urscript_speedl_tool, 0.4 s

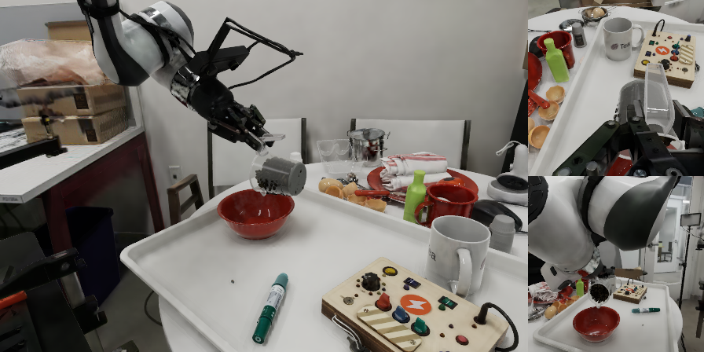R -12 201 631, 70 51 -49, -58 1 -81, 27. Camera 405, -2 39 92, 100 5 0

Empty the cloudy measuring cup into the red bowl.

speedl(in_tool([-0.016, 0.001, -0.026, 0.06, 0.40, -0.01]), a=5)
rq_move(254)
